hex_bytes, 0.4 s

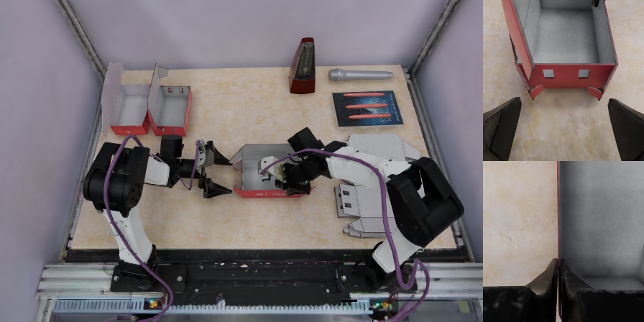R 105 921 406, -53 85 0, 0 0 100, 2. L -74 920 460, 98 18 1, 1 1 -100, 89. Camera 969, -3 87 49, 100 4 0

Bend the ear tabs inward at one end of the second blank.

800800800800800800FFF7F77EA8607C27EA812000
